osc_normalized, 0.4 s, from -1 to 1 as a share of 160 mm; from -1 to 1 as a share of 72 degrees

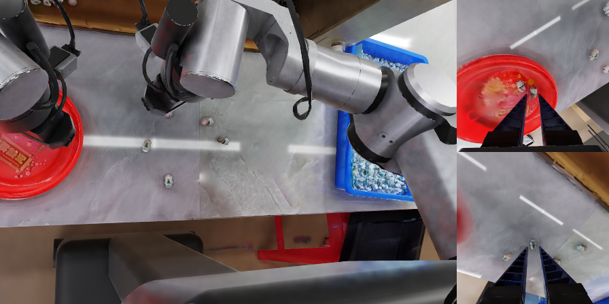R 318 27 38, 0 0 -100, 56 -83 0, 25. L 245 230 24, -12 -23 -97, -44 -86 26, 26. Camera 155 200 715, 10 -40 -91, -1 -92 40

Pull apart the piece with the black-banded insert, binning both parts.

[-0.006, -0.005, -0.117, 0.000, 0.000, 0.008, 0.51, 0.000, 0.000, 0.000, 0.000, 0.000, 0.000, 0.50]
